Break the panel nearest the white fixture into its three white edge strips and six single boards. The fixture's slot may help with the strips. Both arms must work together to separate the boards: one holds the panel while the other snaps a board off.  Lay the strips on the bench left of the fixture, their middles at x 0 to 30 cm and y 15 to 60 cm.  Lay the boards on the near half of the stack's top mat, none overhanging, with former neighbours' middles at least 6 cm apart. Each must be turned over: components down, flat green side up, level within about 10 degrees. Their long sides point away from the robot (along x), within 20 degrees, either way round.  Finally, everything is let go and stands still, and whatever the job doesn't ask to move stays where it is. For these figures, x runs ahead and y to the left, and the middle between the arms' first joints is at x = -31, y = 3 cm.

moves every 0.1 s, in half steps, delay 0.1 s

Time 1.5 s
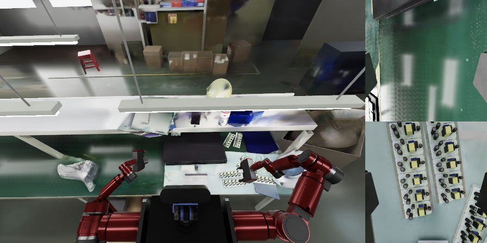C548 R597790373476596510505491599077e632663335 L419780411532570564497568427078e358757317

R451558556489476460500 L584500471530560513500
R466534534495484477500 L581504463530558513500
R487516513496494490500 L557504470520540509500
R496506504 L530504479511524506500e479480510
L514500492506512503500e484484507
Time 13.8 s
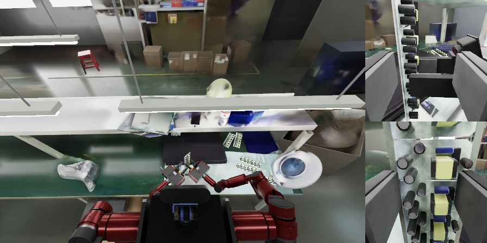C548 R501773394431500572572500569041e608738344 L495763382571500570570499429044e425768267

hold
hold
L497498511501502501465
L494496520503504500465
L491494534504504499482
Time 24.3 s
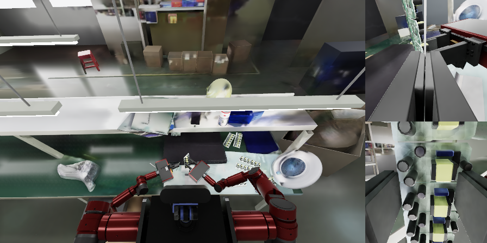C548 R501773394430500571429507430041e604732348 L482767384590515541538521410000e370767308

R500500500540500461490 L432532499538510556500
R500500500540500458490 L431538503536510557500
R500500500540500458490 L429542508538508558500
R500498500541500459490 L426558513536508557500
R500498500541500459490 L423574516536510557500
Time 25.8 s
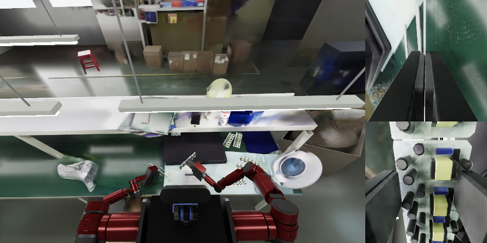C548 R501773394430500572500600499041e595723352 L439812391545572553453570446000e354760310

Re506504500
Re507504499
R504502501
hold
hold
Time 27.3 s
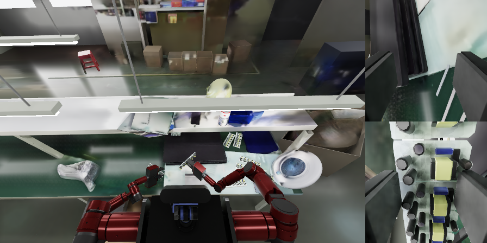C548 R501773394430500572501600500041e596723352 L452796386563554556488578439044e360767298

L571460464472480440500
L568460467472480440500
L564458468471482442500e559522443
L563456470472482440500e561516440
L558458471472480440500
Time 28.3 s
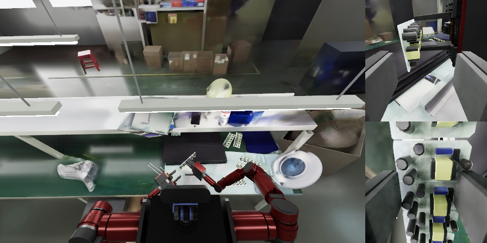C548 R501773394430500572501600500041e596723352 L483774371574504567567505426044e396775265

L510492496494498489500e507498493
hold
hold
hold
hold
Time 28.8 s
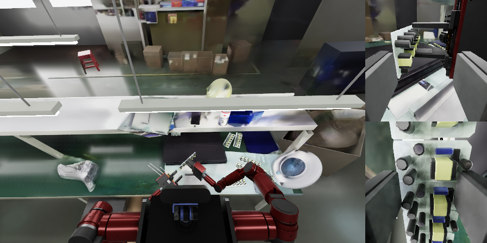C548 R501773394430500572501600500041e596723352 L484772370572501569569497428044e399774263

L498502513500500500483
L495502527500500500483
L501500541503500500494
L507500550
L517500543
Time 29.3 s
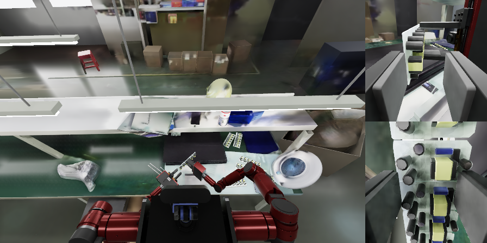C548 R501773394430500572501600500041e596723352 L485773376573501569569497427028e399775268

L525498534
L521496524
L514496517
L507500507
hold
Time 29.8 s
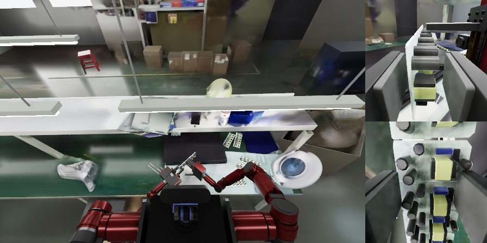C548 R501773394430500572501600500041e596723352 L489773383573500569569497427028e403775275

hold
hold
L500500500500500500472
L500500500500500500472
L500500500500500500485
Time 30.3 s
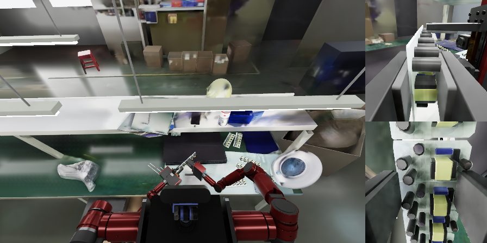C548 R501773394430500572501600500041e596723352 L489773383573500569569497427016e403775276

L500500500500500500485
L500500500500500500485
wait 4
R500500500500500500516
R500500500500500500516
R500500500500500500512
hold
hold
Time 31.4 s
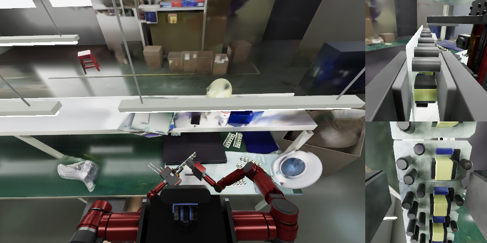C548 R501773394430500572501600500057e597723352 L489773383573500569569497427016e403775276

hold
R521500482
R541500462
R571508495 L503500503510500510490
R592514531 L504500504522500520490
R600516568 L507498510538500536490
R597518590 L508500511548500546490
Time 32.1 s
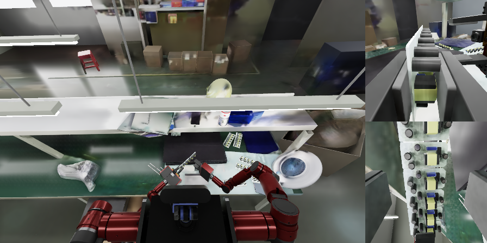C548 R517774395430500571500600499057e606721352 L490773384572500569568515428015e403776277

R569510570 L511498511549500547490
R542506543 L511500511550500549490
R518502519 L511498511550500549490
R506500506 L510500510550500549490
L510498513550500549490
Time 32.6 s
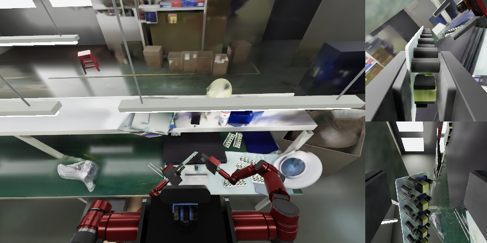C548 R530777407430500572500600500057e611718352 L493773387572501569547573450015e404776281

L510500513550498549490
L510500513552500547490
L510500513549500547490
L507498510536500534490
L506498506522500520490
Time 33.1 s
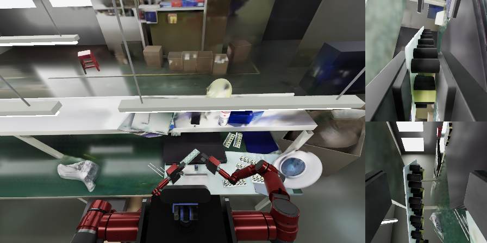C548 R530777407430500572501600500057e611718352 L495773390572500570507599492015e406775284

L501500501511500511490
hold
hold
hold
hold
R494488506499498501460
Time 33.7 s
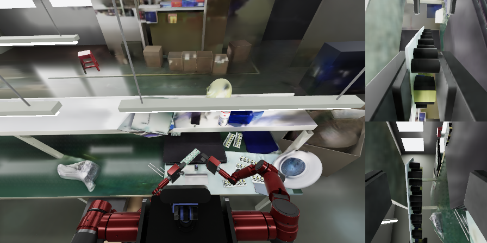C548 R530777407430500572500600500057e611717352 L495773390572500570500600500016e407775284

R487478513496498501460
R481472521497498500470
R476472524499498501489
R481484518499500501495
R487494510
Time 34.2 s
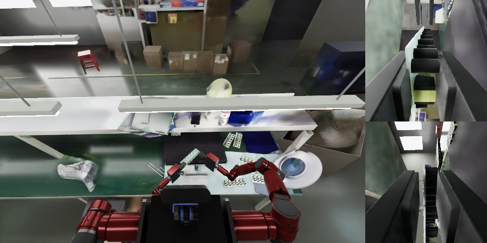C548 R526772411429502571500600497012e610713353 L495773390572500570500600500016e407775284

R493498504
hold
hold
hold
R500500500500500500489
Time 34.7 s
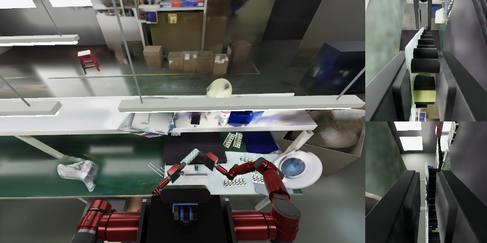C548 R525771412429502571500600497011e609713353 L495773390572500570500600500016e407775284

R501500501500500500489
hold
hold
R500498500509500492500
R500496500516500485500
R500496500521498479500
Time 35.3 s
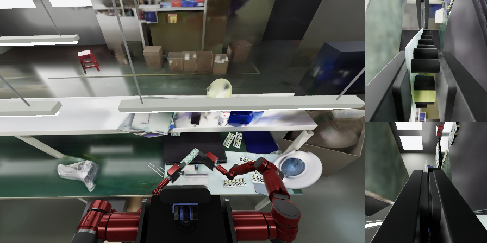C548 R525771413430502571504600501001e609713353 L495773390572500570500600500016e407775285

R500494500526498475500
R501494501526500475500
R501496501524500476500
R506498506516498485500
R513498513507500493500
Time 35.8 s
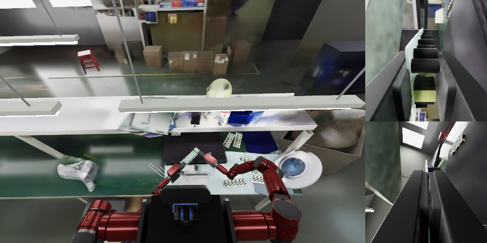C548 R525770413429501571525594523001e608711354 L495773390572500570500600500016e407775285

R548510523496514501500
R577522531487526507500
R600538519479542512500
R612548508472554517500
R615556500469556519500
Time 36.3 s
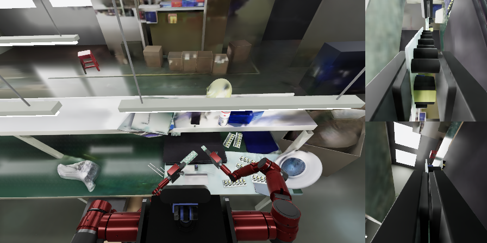C548 R543775419449506586523597507001e615714352 L495773390572500570500600500016e407775285

R613554498469558519500
R600554500472552517500
R588552501476544515500e526534480
R554548503486526508500e513534485
R525548506494512503500
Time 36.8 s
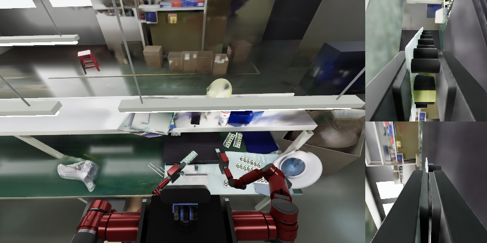C548 R569788420489524596504597476001e622722348 L495773390572500570500600500016e407775285

R507534507
R499522504
R499510501
hold
hold
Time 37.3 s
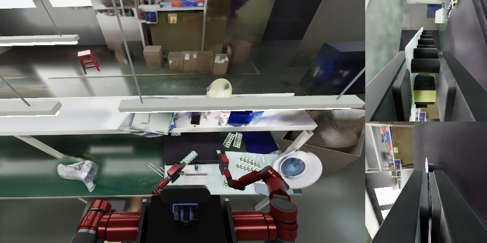C548 R571795421493526596502597474001e621726346 L495773390572500570500600500016e407775285

hold
R500502497500500500514
R500502494500500500510
R502500482
R503498472
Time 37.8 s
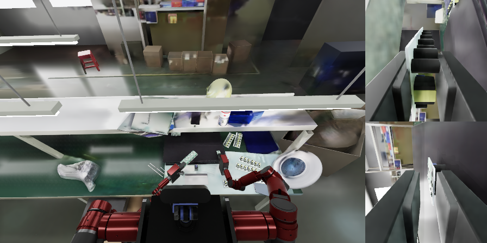C548 R571795420493525596502597475011e621726346 L495773390572500570500600500016e407775285

R492470463500494500500
R479442459501490501500
R444440468510474504500
R408450472514460506500
R396456473515454507500
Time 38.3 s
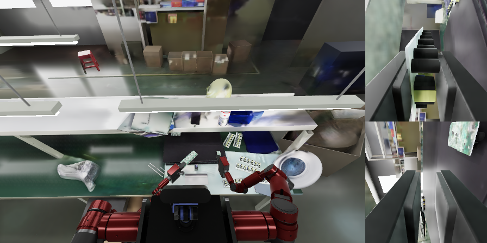C548 R561784410478521595503598479011e624722347 L495773390572500570500600500016e407775285

R389458475517452509500
R387458473518452507500
R387458470518450507500e474492511
R401466485516460504500e472496511
R417474501513472504500
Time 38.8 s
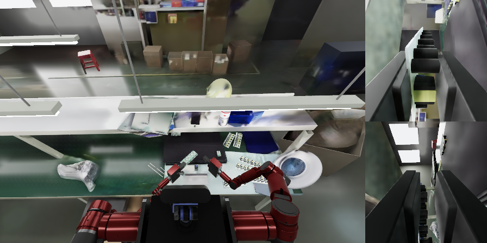C548 R532774403437504577501600496011e618718350 L495773390572500570500600500016e407775285

R438484513507484504500
R460492525
R477496520
R487498510
R494500503
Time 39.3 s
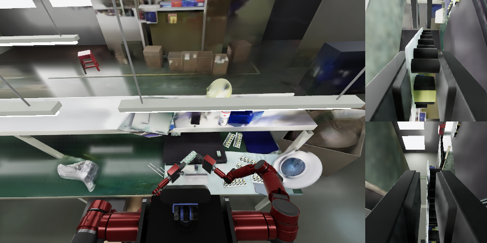C548 R520771407430500571500600500011e611718352 L495773390572500570500600500016e407775285

hold
hold
hold
R501498501500500500489
R501498501500500500489
hold
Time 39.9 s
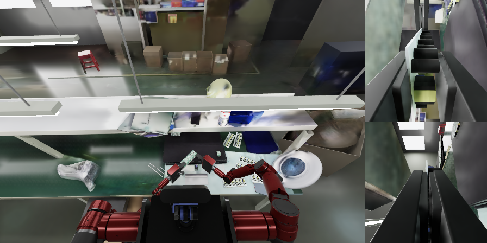C548 R519771407429500571500600500001e610718352 L495773390572500570500600500016e407775285

hold
R501498501507500493500
R500496500514500486500
R500496500520500480500
R500494500523500475500
R501494501523500475500
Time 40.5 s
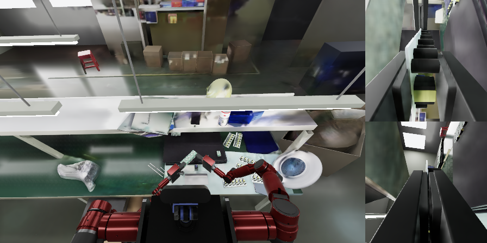C548 R520770407430500571512599512001e610717352 L495773390572500570500600500016e407775285

R500494503523500478500
R504498507516500485500
R511498511509498492500
R536510526497512500500
R560522539487526507500
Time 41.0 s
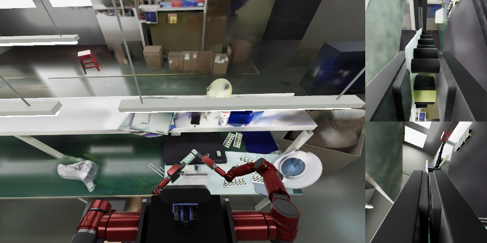C548 R522769410431500572526594524001e610716353 L495773390572500570500600500016e407775285

R568538529479542512500
R570548521472554517500
R568556512466556519500
R568556512466556519500
R558556511472550517500
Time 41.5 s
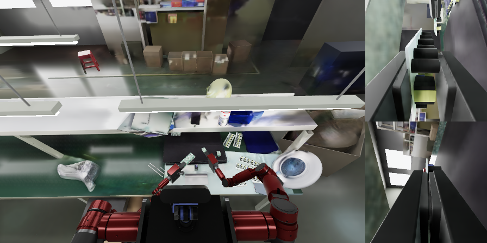C548 R541780417468513594516598492001e613725349 L495773390572500570500600500016e407775285

R548554509476544515500
R528550509484526510500
R510544510493510504500
R503532509
R499522504
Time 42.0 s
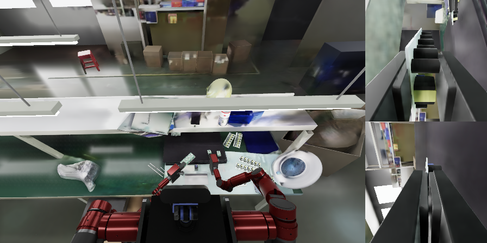C548 R550793421492526596502597474001e609733347 L495773390572500570500600500016e407775285

R499510501
hold
hold
hold
R500502497500500500514
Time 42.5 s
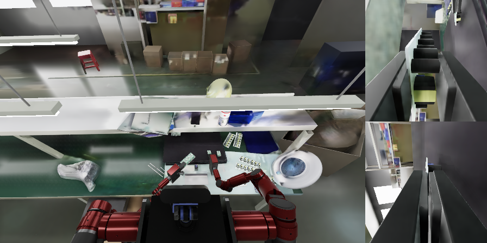C548 R550795421492526596502597474001e608734346 L495773390572500570500600500016e407775285

R500502494500500500510
R502500482
R503498472
R492468460503492500500
R481438452504486501500
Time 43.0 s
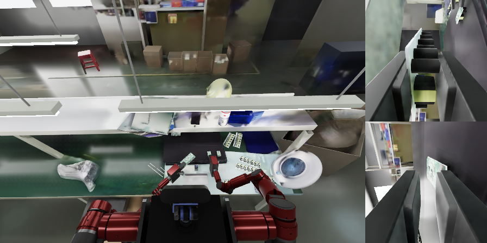C548 R550793416491525596502597475011e609734346 L495773390572500570500600500016e407775285

R450434451511466506500
R419440451520446509500
R413444451523438509500
R410446448523436509500
R418454465520448506500
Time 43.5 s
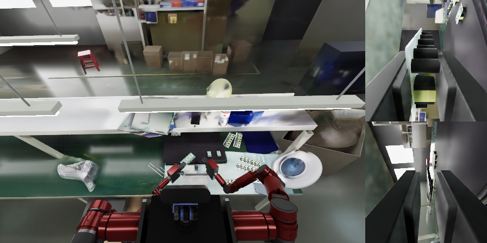C548 R530777402449509586502599490011e615726348 L495773390572500570500600500016e407775285

R424462479517458506500
R442478504510478504500
R460492525504494499500
R474496520
R486496511
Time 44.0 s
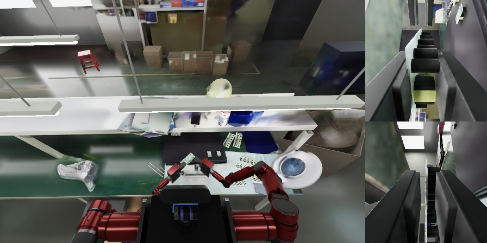C548 R515771401429500571500600500011e610721351 L495773390572500570500600500016e407775285

R494500506
hold
hold
hold
R500498500500500500489
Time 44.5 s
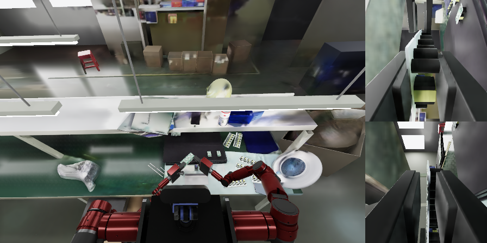C548 R514771402429500571500600500011e609721352 L495773390572500570500600500016e407775285

R500498500500500500489
hold
hold
R500498500506500494500
R500498500513500487500
R500496500519500482500
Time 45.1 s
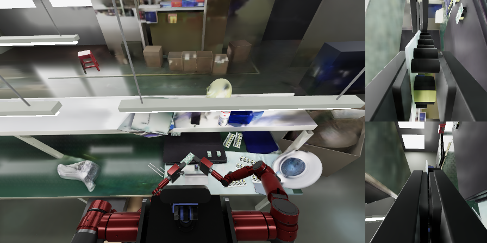C548 R514770402429500571503600503001e609720352 L495773390572500570500600500016e407775285

R500494500521500479500
R501494501523500478500
R503496503524500476500
R507498507516500485500
R511498511507500493500
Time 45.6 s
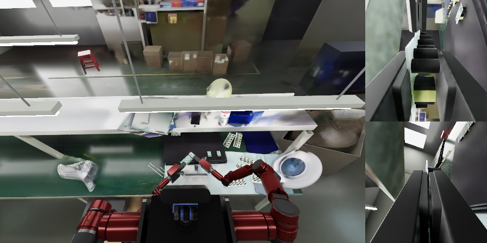C548 R515769402430500571522595523001e608718352 L495773390572500570500600500016e407775285

R528510529496512499500
R541522544487526504500
R536538540479542512500
R529550533472552517500
R522556526467556518500
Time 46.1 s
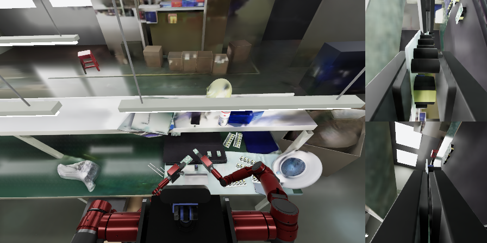C548 R523775412449505586522597507001e607723351 L495773390572500570500600500016e407775285

R521554524467556518500
R515554521472550517500
R512552521476544515500
R504550516484526510500
R498546510493510504500
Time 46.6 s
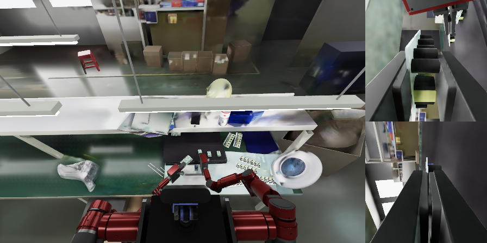C548 R529789419490524596504597476001e594736346 L495773390572500570500600500016e407775285

R501532507
R499520504e479494501
R500510503e483488505
hold
hold
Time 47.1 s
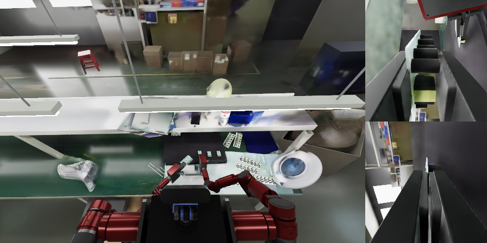C548 R529795421493526596502596474001e589738345 L495773390572500570500600500016e407775285

hold
hold
R500502497500500500514
R500502494500500500510
R502502482
R500500472
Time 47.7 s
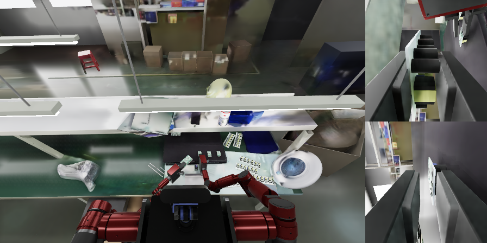C548 R529795420493526596502597474011e590737345 L495773390572500570500600500016e407775285

R496468459503492500500
R492436446504486501500
R479434442513464504500
R462440439520444509500
R465446436521440507500
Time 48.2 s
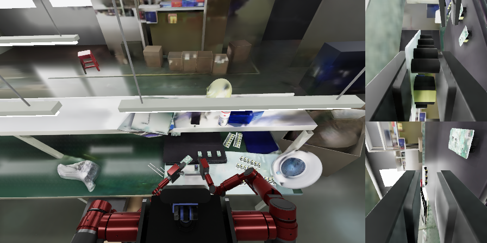C548 R524783406471518594503598482011e599732348 L495773390572500570500600500016e407775285

R463446433523438509500
R462456450518448507500
R462464467516458504500
R465478498511478503500
R469494525506494500500
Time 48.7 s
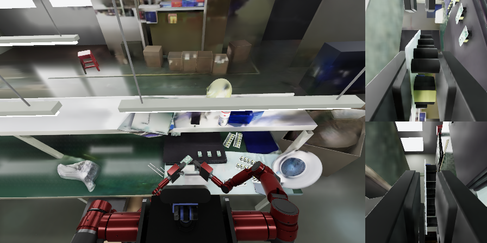C548 R513771393430501572500600499011e607722351 L495773390572500570500600500016e407775285

R476498518
R487498510
R494498506
hold
hold
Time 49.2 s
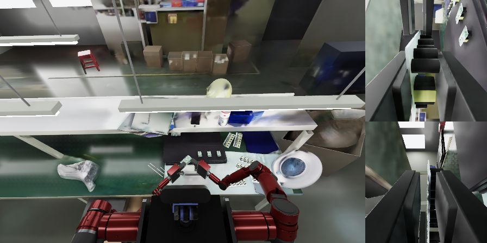C548 R509770396429500571500600500011e604721352 L495773390572500570500600500016e407775285

hold
R500500500500500500489
R501500501500500500489
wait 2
R500498500506500494500
R500498500511500489500
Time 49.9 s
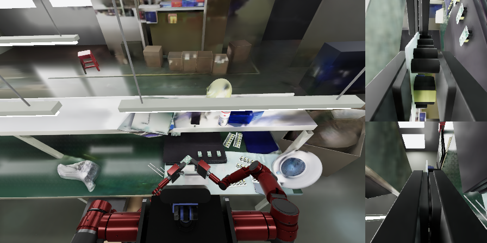C548 R509770396429500571501600501001e604721352 L495773390572500570500600500016e407775285

R500496500517500483500
R500496500519500479500
R501496501520500478500
R503496503523500478500
R507496507516500485500
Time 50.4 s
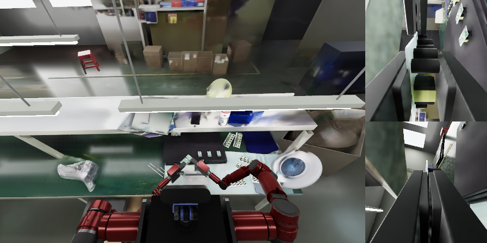C548 R509769397429500571518597518001e603719353 L495773390572500570500600500016e407775285

R511498511509500492500
R551510532499512499500
R586522550489526506500
R610538552479542510500
R621550547472552514500
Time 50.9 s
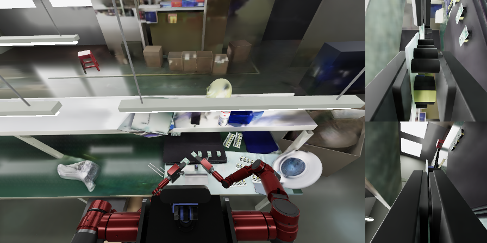C548 R522772405440502580522596514001e608719352 L495773390572500570500600500016e407775285

R625556542470554515500
R625556542470556515500
R614554539472552514500e534532481
R604552535474546511500e527528482
R568552526484528507500
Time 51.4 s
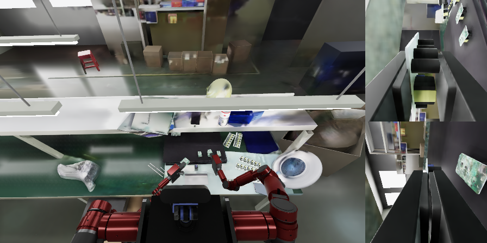C548 R554785417484521596507598480001e616727348 L495773390572500570500600500016e407775285

R529548519493512504500
R510536510496506501500
R501524504
R499512501
hold
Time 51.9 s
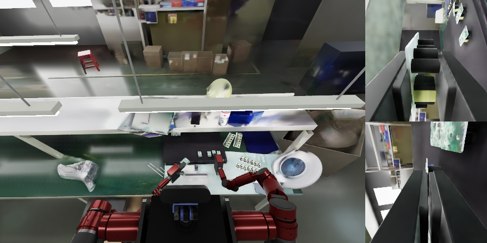C548 R560794421493526596502596474001e616731346 L495773390572500570500600500016e407775285

hold
hold
R500502497500500500514
R500502494500500500510
R502500482
